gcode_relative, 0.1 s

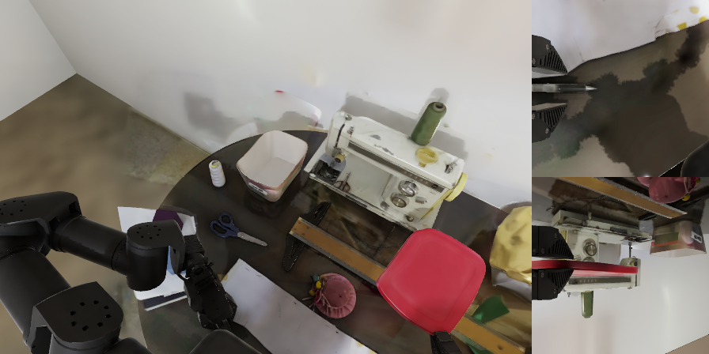R 344 -294 200, 81 59 -4, 3 2 100, 11. L 157 143 46, -17 -31 -93, -87 49 0, 36. Camera 123 -20 899, 46 28 -84, 50 -86 -1

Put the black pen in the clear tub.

T1 G91 G1 X0.0 Y0.0 Z0.0 A0.0 B0.0 C0.0 S0.0
T2 G91 G1 X-0.7 Y0.0 Z-2.0 A0.0 B0.2 C0.0 S30.8
